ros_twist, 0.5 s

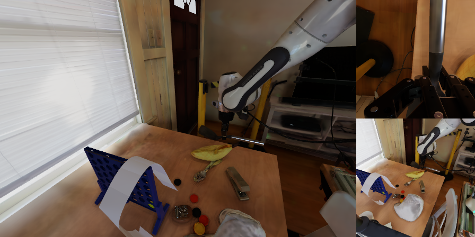R 545 -245 65, -4 -1 -100, -6 100 -1, 20. Camera 471 432 532, 41 -78 -47, -89 -44 -5

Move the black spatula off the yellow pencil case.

twist: {linear: {x: -0.005, y: -0.002, z: -0.071}, angular: {x: 0.00, y: 0.00, z: 0.00}}
gripper: {position: 0.000}
